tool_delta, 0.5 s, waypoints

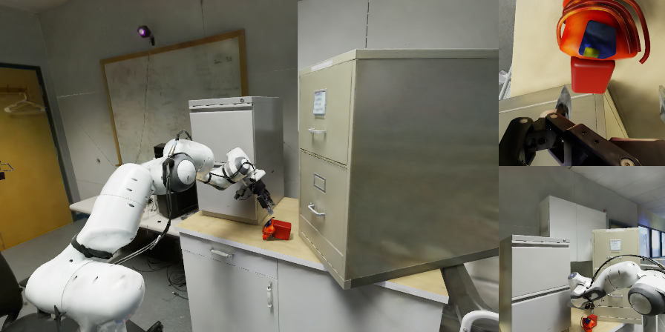R 93 508 1091, 52 85 -8, 16 0 99, 91. Camera 633, -1 24 97, 100 5 0

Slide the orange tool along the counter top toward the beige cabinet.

R502488457501500499500
